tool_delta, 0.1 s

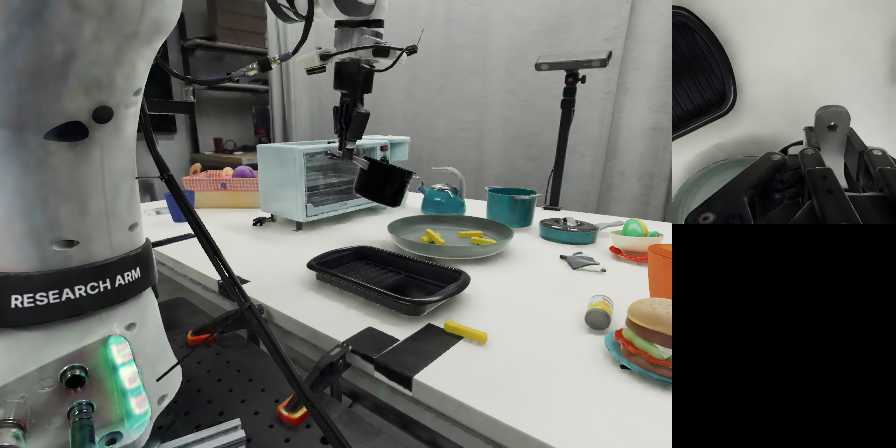R 17 58 786, -13 99 5, -32 -9 94, 24. Camera 253, -1 25 97, 100 3 0

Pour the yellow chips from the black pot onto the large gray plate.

R550467517505481459476
